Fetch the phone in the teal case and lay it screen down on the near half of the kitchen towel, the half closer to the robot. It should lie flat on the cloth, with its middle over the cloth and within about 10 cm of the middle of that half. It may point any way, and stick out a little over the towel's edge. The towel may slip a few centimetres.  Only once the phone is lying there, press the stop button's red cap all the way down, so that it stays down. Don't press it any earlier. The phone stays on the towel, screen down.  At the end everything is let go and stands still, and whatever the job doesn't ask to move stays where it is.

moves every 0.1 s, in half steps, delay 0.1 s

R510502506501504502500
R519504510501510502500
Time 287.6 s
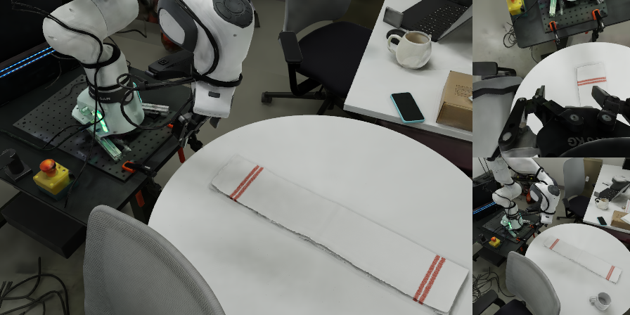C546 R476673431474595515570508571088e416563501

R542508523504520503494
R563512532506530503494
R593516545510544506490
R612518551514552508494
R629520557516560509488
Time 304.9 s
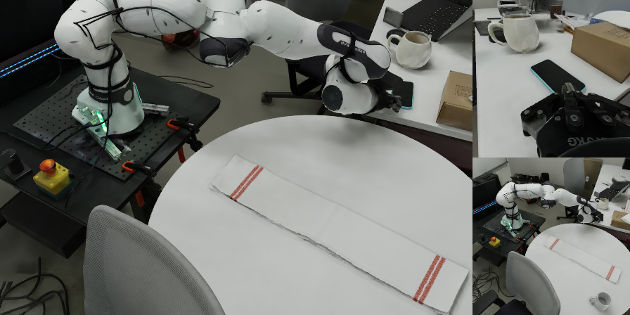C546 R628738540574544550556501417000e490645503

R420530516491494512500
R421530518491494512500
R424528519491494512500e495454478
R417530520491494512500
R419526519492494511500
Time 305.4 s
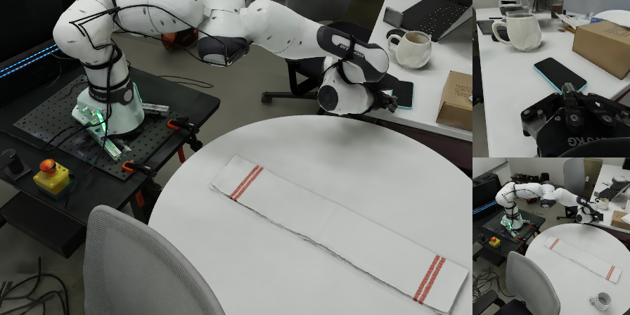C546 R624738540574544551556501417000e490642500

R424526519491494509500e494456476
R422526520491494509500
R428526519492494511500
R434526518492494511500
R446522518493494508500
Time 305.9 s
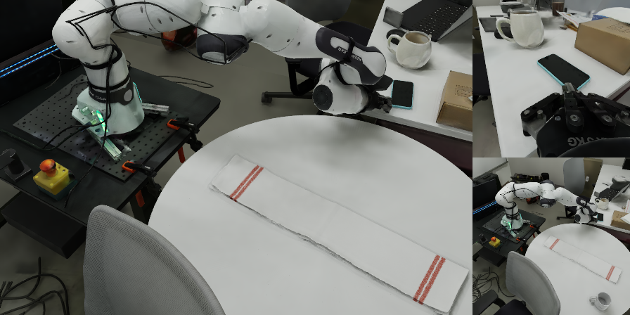C546 R620740541573546550556501417000e489639498

R459510513494496506500
R500500500500500500500
hold
hold
hold
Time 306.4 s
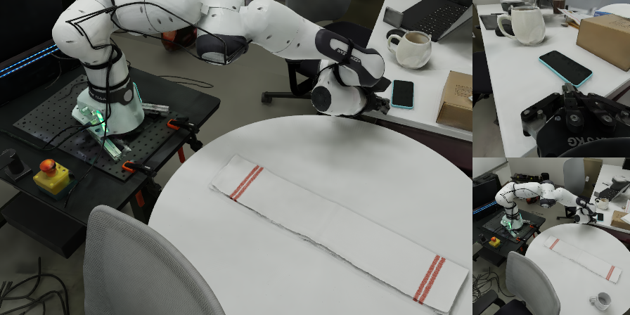C546 R619740541573546551556501417000e489639498

R497500504
R497500504
R497500504
R497500504
R496500505
R496500505
R496500505
R496500505
R496500505
R496500505
R496500505
R496494505
R495488503501500502500
R499472503503500505514
R504456503506502506513
R523446505508502507539
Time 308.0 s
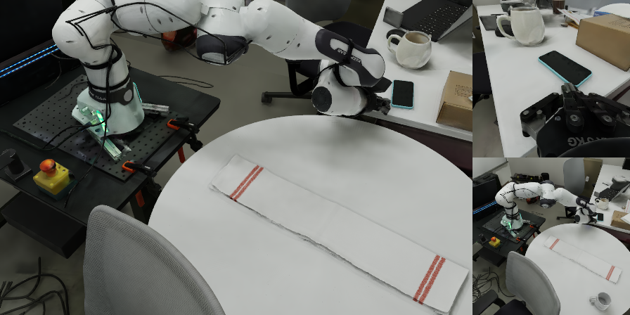C546 R619740540573546551556502417007e489640498

R545438507510502506531
R567442514512502505540
R582454517514502504540
R584472525513500502540
R583490527513500500540
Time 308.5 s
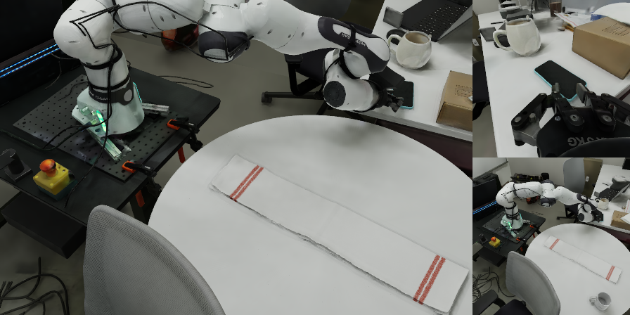C546 R625735540571547553555510417038e490640501

R572500527511502499540
R560502522510502497533
R544494515507502496524
R533484507506500494516
R526478502506500494508
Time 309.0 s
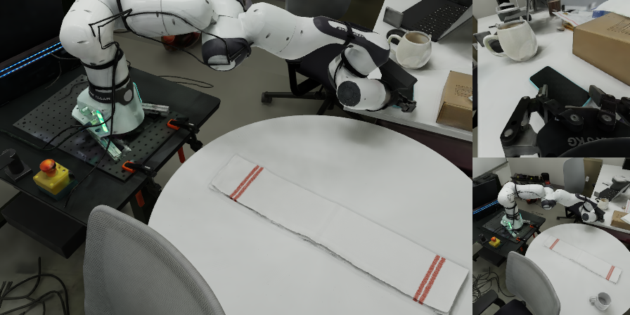C546 R634738545569547554555515418080e490655512

R520474498506500494500
R518472499504500495500
R514474501504500495500
R511478503
R506488503
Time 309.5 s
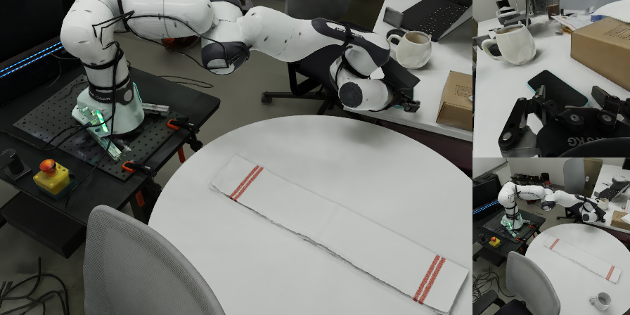C546 R637737544571545555554515417088e489659514

R502496504
hold
hold
hold
hold
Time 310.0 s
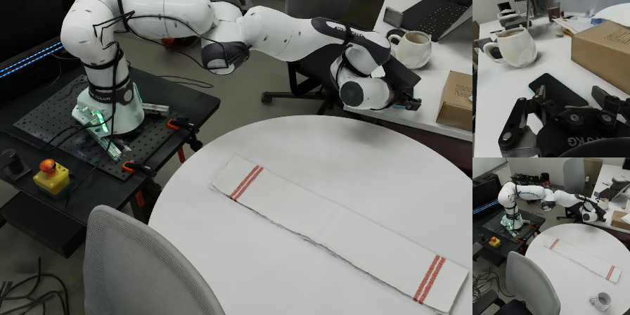C546 R637735545571544555555515418088e489659514

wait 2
R500504496
R502508495
R503514494
R502520495
R502522499
R500524500
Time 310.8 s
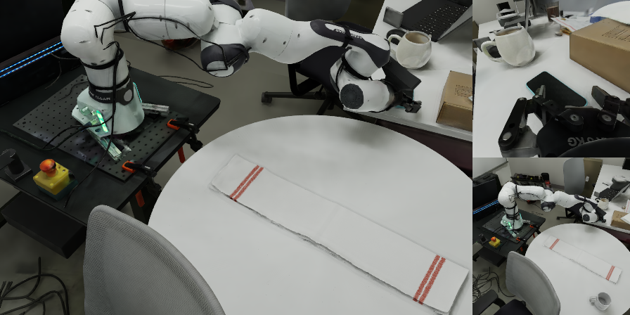C546 R638737544571544555554516418088e488662515

R501518502
R503512501e486548512
R502506499
R504502498
Re493520504
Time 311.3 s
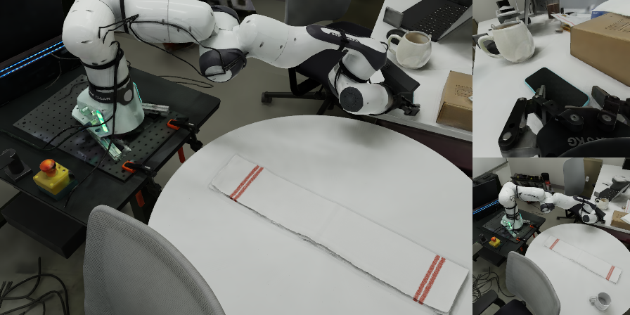C546 R637740544571544555555515418088e487668516

R503500496
R500502496
R500504496
Re499506498
hold
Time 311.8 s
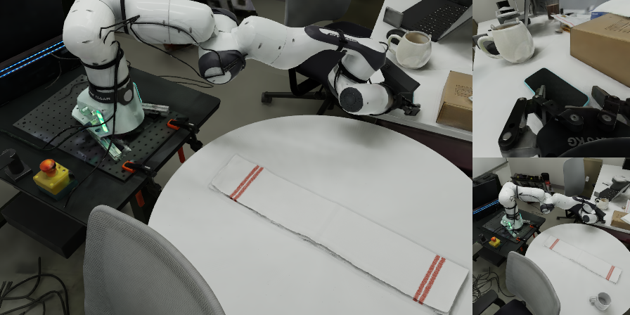C546 R638740544571544555555515418088e486670517

hold
hold
hold
hold
hold
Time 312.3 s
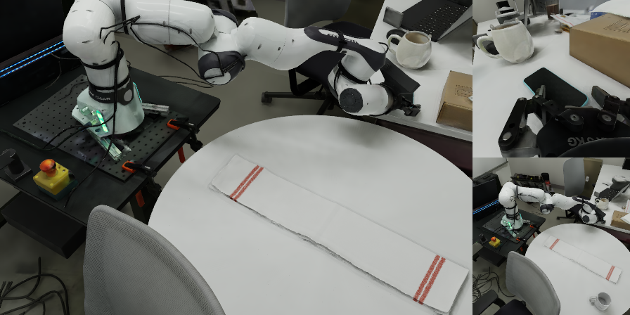C546 R638740544571544555555515418088e486670517

hold
hold
hold
hold
hold
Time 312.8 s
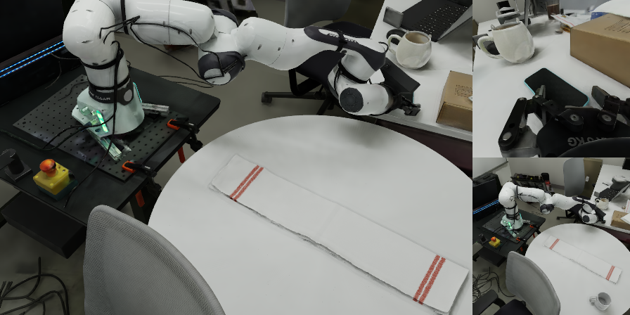C546 R638740544571544555555515418088e486670517

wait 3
R497500504
R497500504
R493502508500498500500e509474495
R492502511
R487500514
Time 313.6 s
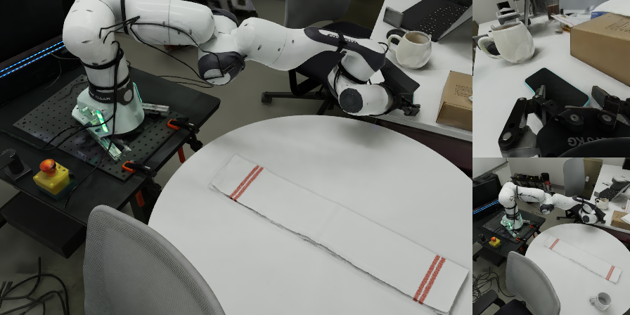C546 R638740545571543556555516418088e486670517

R481500519498496501500
R477500520496494502500
R470500516497492504500
R466500514496492505500
R465500515496490505500
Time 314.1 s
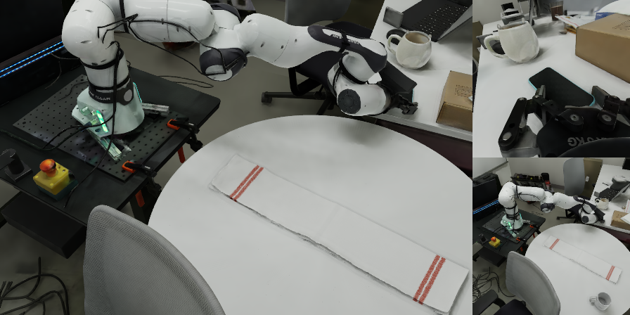C546 R636740547570542558557516419088e487665516

R461500517496490505500
R459500518496488505500
R457500517496488505500
R457500517497486504500
R455498518497486504500
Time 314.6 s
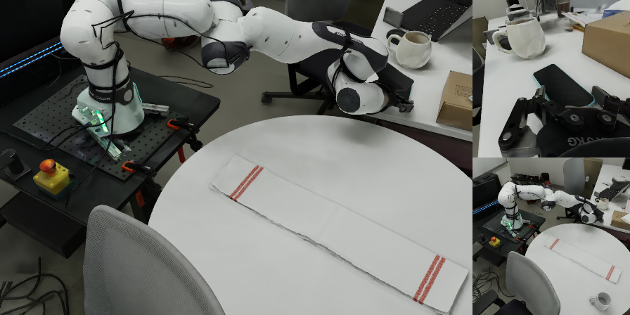C546 R633740549567544560560515422088e489658513

R454498516497484504500
R453498514497484504500
R453498514497484504500
R455498513497484504500
R454498511497482504500
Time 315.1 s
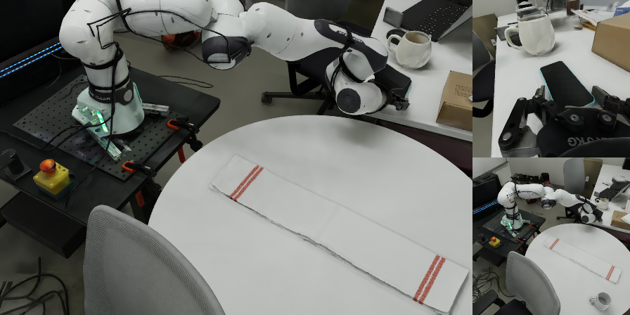C546 R629740552563544564566514426088e490653511

R454500511496482505500
R455500509495484503500
R459500504495486503500
R462500502495488503500
R468500499495490503500
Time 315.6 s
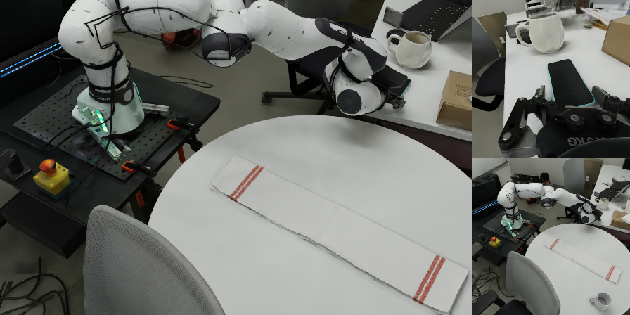C546 R625740555558544569571515431088e490650509

R471500497495492503500
R475500496495492503500
R477500495495494503500
R477500495495494503500
R478498494496494502500
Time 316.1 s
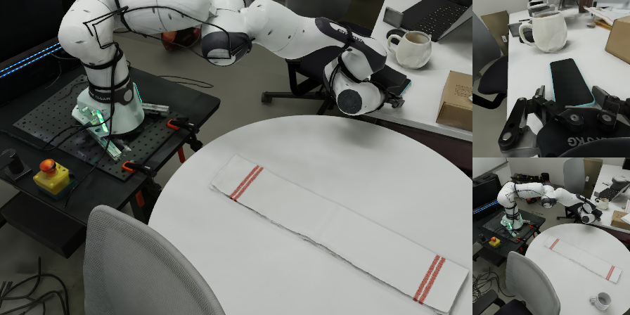C546 R624740555556544570572515432088e490649509

R479500495496496502500
R483502498
R485506501
R489508504
R494506506
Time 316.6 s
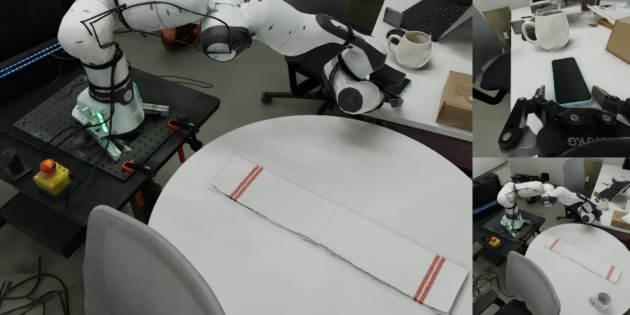C546 R622739554554546570574514434088e490645508

R499504503
R504502503
R505500502
R505500502
R505500502
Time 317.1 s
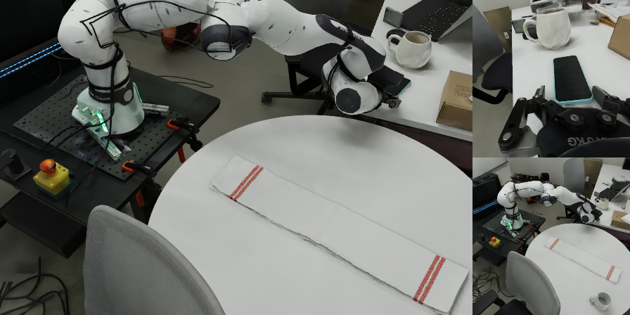C546 R620740554554547570573515434088e490644508

R505500502
R505500502
R505500502
R505500502
R505500502
R505500502
R504500500
R504502500
R502502499
R502504499
R502504499
R505506497494498497500
R510508497486496492500
R511510496480494488500
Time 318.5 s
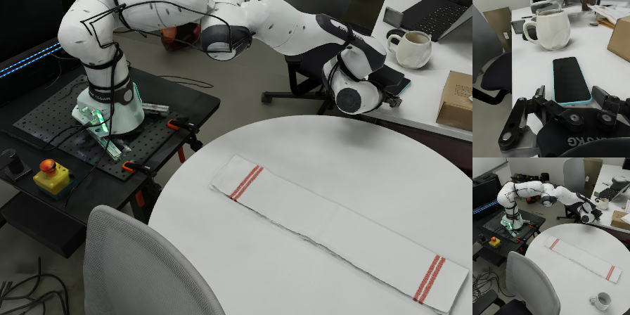C546 R621739554554546570574513434088e490645508

R511516494474494487500
R508518493479496491500
R503520494485498494500
R502522492490498499500
R501524490493500499500
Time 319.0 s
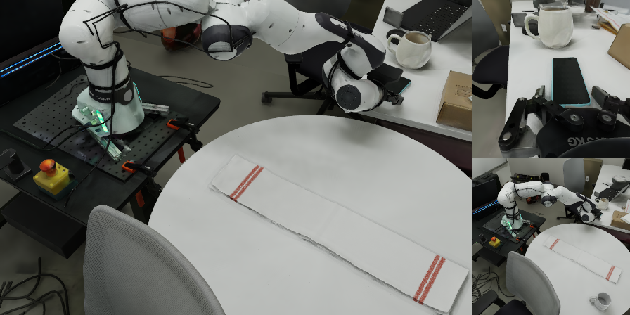C546 R622740555555548568576503435088e490646510

R503524489493500499500
R502524492494500501500
R501522493494500501500
R499522494494500501500
R496522493495500503500
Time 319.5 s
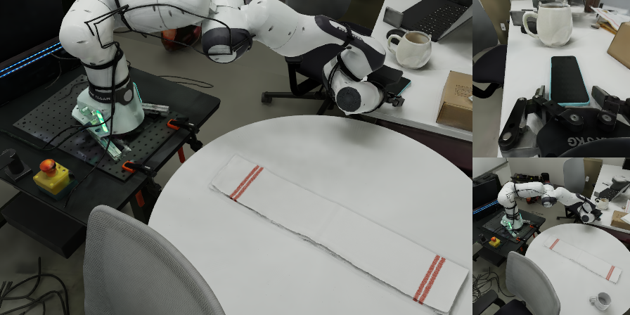C546 R623742555556548568576502435088e490648510

R494522494495500503500
R494522494493500504500
R493522492493500504500
R493522492495500503500
R500500500500500500500
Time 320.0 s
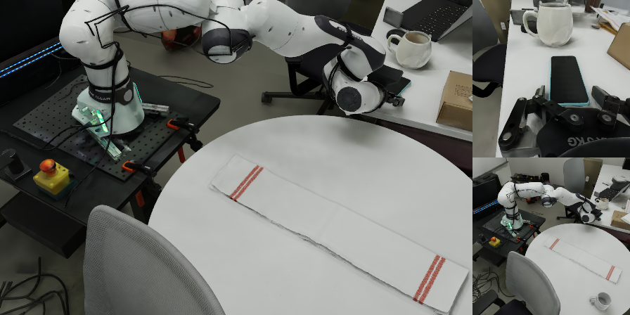C546 R623742555556548568577501436088e490648510

hold
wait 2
R500500500500500500460
R500502500500500500460
R500502500500500500460
R497506499500500500460
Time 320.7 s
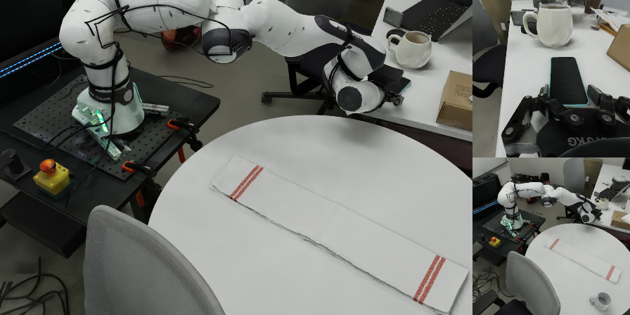C546 R624741555556547568577501436073e490648510

R496494497
R496482497498498501500
R491454491494496506465
R485426485490494507490
R466388464482488517490
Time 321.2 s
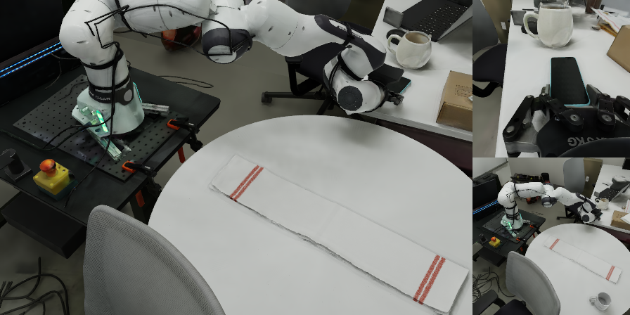C546 R624741555556548568577500436071e490648510

R448356446476484522490
R421344422466480530490
R396344406460476535490
R373366389455476538490
R359386379451478540490
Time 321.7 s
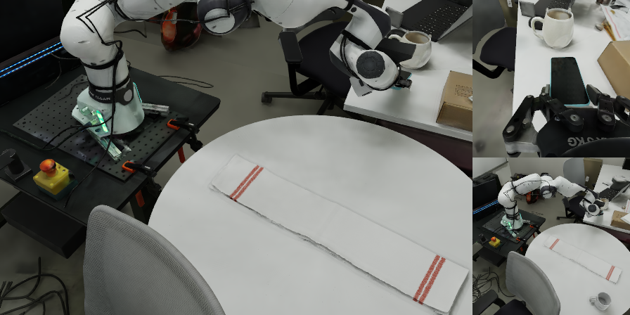C546 R619722544542566562585496447071e488627510

R350406375450480541490
R345420375449480539490
R345428375448480535490
R346434377449480532490
R345438375449480528490
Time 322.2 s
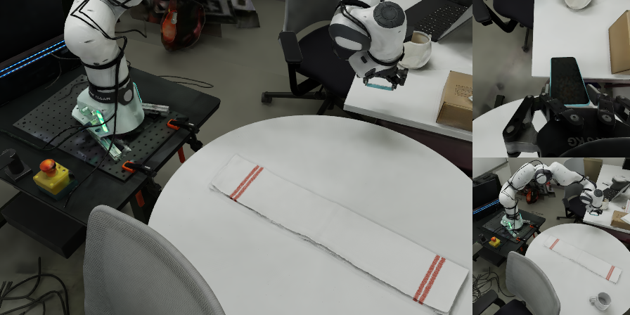C546 R601710520518591537593497463071e480605512

R346440377449482528490
R346444377449482523490
R344446377449482523490
R344452377449482519490
R343456378450482516490
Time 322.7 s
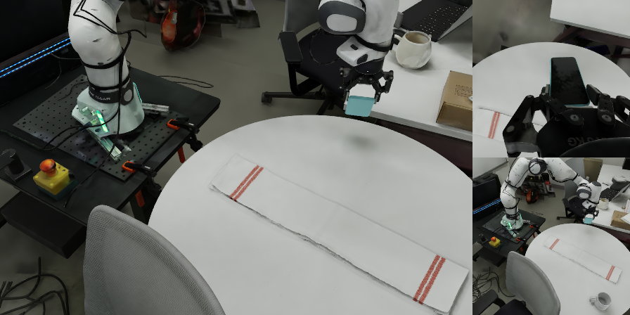C546 R581704495502600501598498479071e471592516

R345464379449482512490
R346472381450482509490
R348482385451482506490e410424490
R347490387452482503490e415430487
R348502389454482503490
